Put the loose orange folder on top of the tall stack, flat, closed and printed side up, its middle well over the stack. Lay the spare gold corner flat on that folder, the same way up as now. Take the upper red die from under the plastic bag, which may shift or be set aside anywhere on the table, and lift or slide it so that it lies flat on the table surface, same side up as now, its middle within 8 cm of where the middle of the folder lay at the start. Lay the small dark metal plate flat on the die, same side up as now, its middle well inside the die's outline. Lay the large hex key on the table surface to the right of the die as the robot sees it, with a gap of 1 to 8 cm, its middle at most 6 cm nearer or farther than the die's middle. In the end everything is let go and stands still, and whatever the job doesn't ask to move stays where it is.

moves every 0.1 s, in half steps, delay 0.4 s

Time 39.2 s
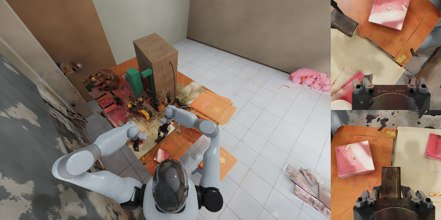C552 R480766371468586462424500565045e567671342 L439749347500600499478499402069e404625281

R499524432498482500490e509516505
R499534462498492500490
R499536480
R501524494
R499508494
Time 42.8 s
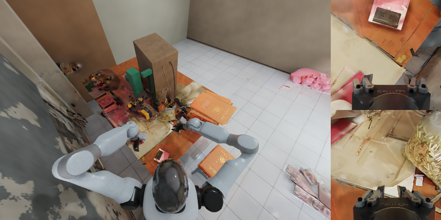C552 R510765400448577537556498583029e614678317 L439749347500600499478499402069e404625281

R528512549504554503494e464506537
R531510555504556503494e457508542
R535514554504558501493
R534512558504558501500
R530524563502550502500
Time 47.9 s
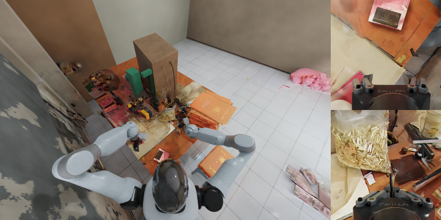C552 R527769415475570567594500535006e614680317 L439749347500600499478499402069e404625281

R490496408502446500496
R490500406500446500496
R488506405500444502496
R490508408502444502496
R492516408500446500496
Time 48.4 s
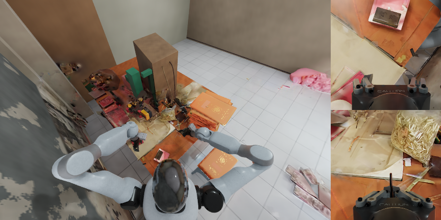C552 R523767390444570544562500579006e627679300 L439749347500600499478499402069e404625281

R490516408500444500496
R488520407502444500496
R488522407502444500496
R489528415500450500496
R491532429500458500496
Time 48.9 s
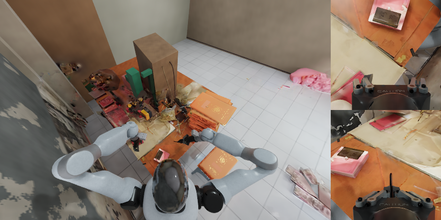C552 R519769363429570509514501599006e629679296 L439749347500600499478499402069e404625281

R495540458498476498496
R498544482498490498496e493522521
R501528496e501520506
R500508500
R501498504
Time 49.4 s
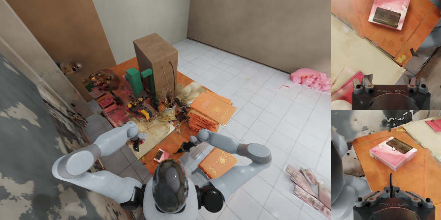C552 R516776342432570479470500595006e625678303 L439749347500600499478499402069e404625281

hold
hold
hold
hold
hold
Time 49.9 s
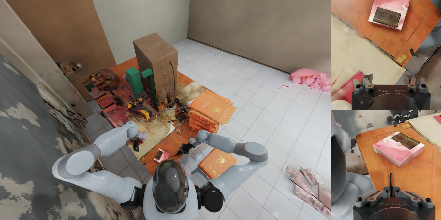C552 R516780341433570476468501595006e624681306 L439749347500600499478499402069e404625281

R500500502502500502514
R500500502502500500514
R500500500500500500512
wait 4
R504478499
R508458501
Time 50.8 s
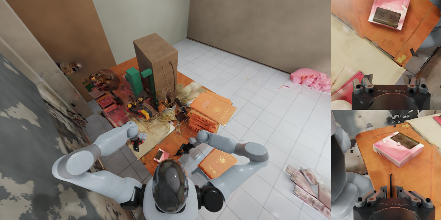C552 R516780341432570477468500595018e625681305 L439749347500600499478499402069e404625281

R519442510
R530438510
R530444514
R528454517
R518476512
R507492507
hold
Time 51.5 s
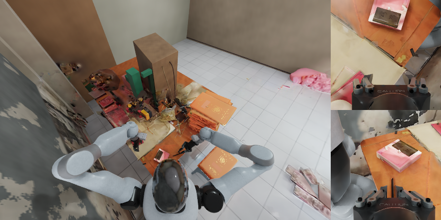C552 R520769341432570476467501594018e627678300 L439749347500600499478499402069e404625281

hold
hold
hold
hold
hold
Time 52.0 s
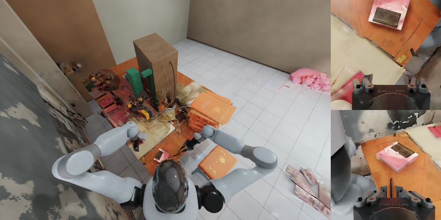C552 R523765343432570476467500594018e628677297 L439749347500600499478499402069e404625281

hold
hold
hold
hold
hold
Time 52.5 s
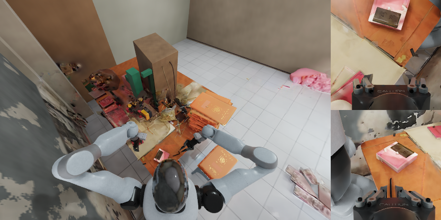C552 R523764343432570477467500595018e628677296 L439749347500600499478499402069e404625281

hold
hold
hold
hold
hold
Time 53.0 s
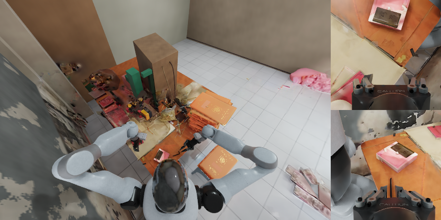C552 R523764343432570477468500595018e628677296 L439749347500600499478499402069e404625281

done
